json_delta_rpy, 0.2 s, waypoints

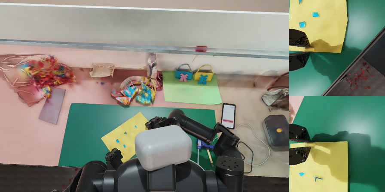R 376 30 15, 34 26 -90, -61 79 0, 9. L 196 255 15, 34 26 -90, -61 79 0, 9. Camera -7 38 1338, 39 1 -92, 0 -100 -2

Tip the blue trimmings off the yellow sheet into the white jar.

{"right": {"position": {"x": -2.0, "y": -1.6, "z": -2.7}, "grip": 0.00}, "left": {"position": {"x": -0.2, "y": -0.2, "z": 0.0}, "rotation": {"roll": -0.1, "pitch": 0.0, "yaw": 0.0}, "grip": 0.00}}
